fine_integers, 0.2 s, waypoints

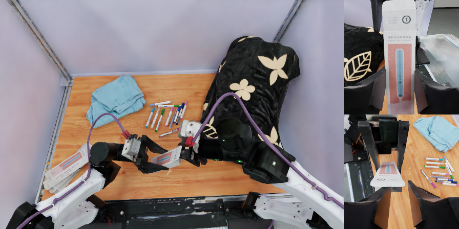R 156 -12 338, 24 87 -44, 97 -22 10, 28. L 143 30 273, -16 -98 14, -99 17 2, 47. Camera -34 21 902, 49 -2 -87, -2 -100 1
15649,-1206,33828,-17187,-14579,-11661,2847,14297,3003,27296,10017,-11543,11260,4747

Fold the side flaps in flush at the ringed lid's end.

15896,-886,33210,-17124,-14536,-11697,2842,14436,2927,27372,10023,-11528,11303,3697
